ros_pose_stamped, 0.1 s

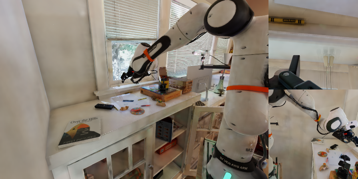R 682 -162 151, 61 -17 -78, 25 97 -2, 87. Camera 127 530 344, 55 -79 -29, -82 -57 -2
pose: {position: {x: 0.6825, y: -0.1621, z: 0.1514}, orientation: {x: 0.115, y: 0.936, z: -0.050, w: 0.329}}
gripper: {position: 0.0869}

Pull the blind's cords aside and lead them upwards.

pose: {position: {x: 0.7352, y: -0.1783, z: 0.1488}, orientation: {x: 0.110, y: 0.913, z: -0.051, w: 0.389}}
